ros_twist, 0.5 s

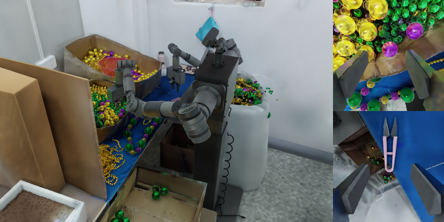R 379 -404 102, -1 -1 -100, 87 -49 -1, 43. L 599 44 175, 12 -3 -99, -31 -95 -1, 39. Camera -299 1453 1258, 31 -76 -56, -93 -38 0

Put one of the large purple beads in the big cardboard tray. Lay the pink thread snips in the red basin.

right_twist: {linear: {x: 0.001, y: 0.005, z: -0.113}, angular: {x: 0.00, y: -0.03, z: -0.01}}
right_gripper: {position: 0.042}
left_twist: {linear: {x: -0.009, y: -0.005, z: -0.076}, angular: {x: -0.04, y: -0.03, z: 0.31}}
left_gripper: {position: 0.038}
